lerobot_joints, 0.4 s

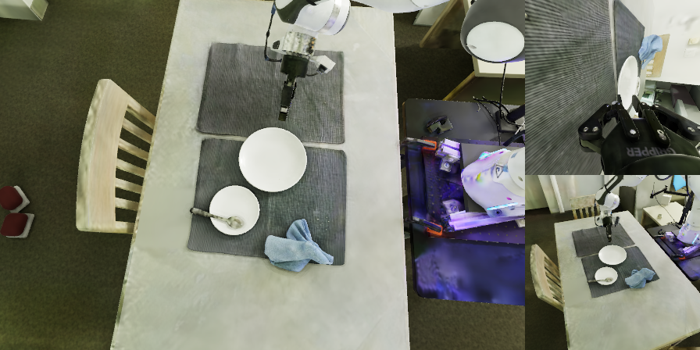R joints -27 51 -9 -91 58 98 -58, 578 -156 60, 14 84 -53, 10 52 85, 30. Camera 607 247 838, 2 -27 -96, -100 -8 0
{"j1.pos": -27.0, "j2.pos": 51.0, "j3.pos": -8.8, "j4.pos": -90.6, "j5.pos": 58.0, "j6.pos": 97.8, "j7.pos": -58.2, "grip.pos": 34}

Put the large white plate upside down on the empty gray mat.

{"j1.pos": -26.7, "j2.pos": 54.2, "j3.pos": -6.9, "j4.pos": -90.5, "j5.pos": 60.1, "j6.pos": 99.5, "j7.pos": -60.1, "grip.pos": 34}
